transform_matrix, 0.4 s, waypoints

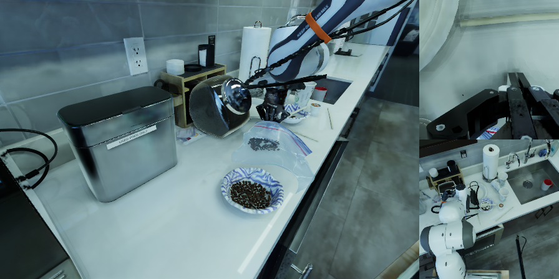R 582 54 15, -1 0 -100, -95 -31 1, 5. Camera 81 566 402, 75 -38 -54, -44 -90 1
matrix: 0.313 -0.950 -0.014 0.582 -0.950 -0.313 0.001 0.054 -0.005 0.013 -1.000 0.015; gripper: 0.005

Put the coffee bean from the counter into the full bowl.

matrix: 0.236 -0.972 -0.009 0.588 -0.969 -0.236 0.077 0.018 -0.077 -0.009 -0.997 0.076; gripper: 0.000
